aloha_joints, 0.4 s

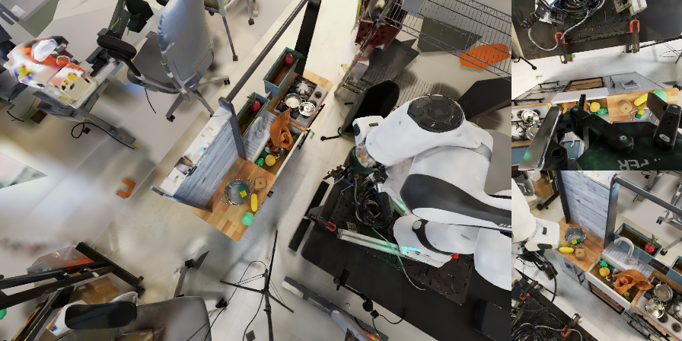R joints 1 -22 3 -145 0 122 10, 403 27 547, -3 -1 -100, 9 100 -1, 89. Camera 558 315 1152, 14 -22 -96, -85 -53 0
[0.025, -0.384, 0.047, -2.536, -0.002, 2.129, 0.167, 1.00]

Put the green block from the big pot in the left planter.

[0.023, -0.185, 0.121, -2.464, -0.046, 2.282, 0.331, 0.88]
